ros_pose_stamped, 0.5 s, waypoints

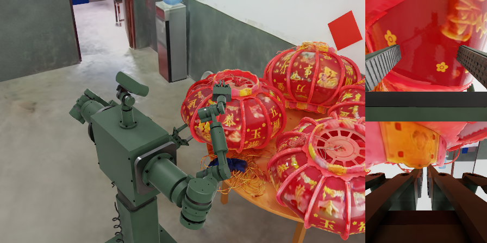R 734 157 430, 71 69 -14, -70 72 0, 7. L 599 240 137, 80 -31 52, -48 19 86, 85. Base. Head 0 34. Camera -478 -973 1298, 53 64 -56, 77 -64 0
right_pose: {position: {x: 0.7339, y: 0.1575, z: 0.4296}, orientation: {x: -0.285, y: 0.698, z: 0.246, w: 0.610}}
right_gripper: {position: 0.0065}
left_pose: {position: {x: 0.5995, y: 0.2399, z: 0.1374}, orientation: {x: 0.405, y: 0.280, z: 0.491, w: 0.719}}
left_gripper: {position: 0.0852}
base: {forward: 0.0000, left: 0.0000, turn_left: 0.000}
head: {pan: 0.000, tilt: 0.588}

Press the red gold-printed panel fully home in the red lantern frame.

right_pose: {position: {x: 0.7338, y: 0.1572, z: 0.4258}, orientation: {x: -0.284, y: 0.702, z: 0.247, w: 0.604}}
right_gripper: {position: 0.0061}
left_pose: {position: {x: 0.6028, y: 0.2388, z: 0.1399}, orientation: {x: 0.403, y: 0.278, z: 0.491, w: 0.720}}
base: {forward: 0.0000, left: 0.0000, turn_left: 0.001}
head: {pan: 0.001, tilt: 0.589}
